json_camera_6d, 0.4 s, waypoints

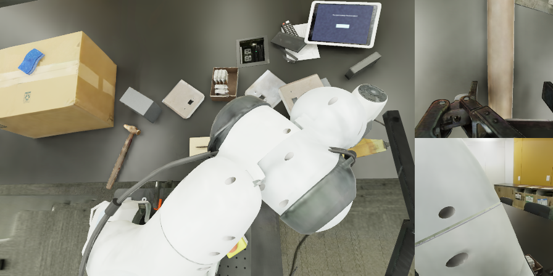R 463 52 872, 12 48 87, -97 23 1, 77. Camera 954, -20 -28 -94
{"arm": {"position": [0.463, 0.052, 0.872], "rotation": [0.195, 0.845, -0.498, -0.973, 0.229, 0.008], "gripper": 0.077}}

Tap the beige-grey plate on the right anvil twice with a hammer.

{"arm": {"position": [0.473, 0.047, 0.882], "rotation": [0.195, 0.855, -0.481, -0.970, 0.240, 0.034], "gripper": 0.076}}
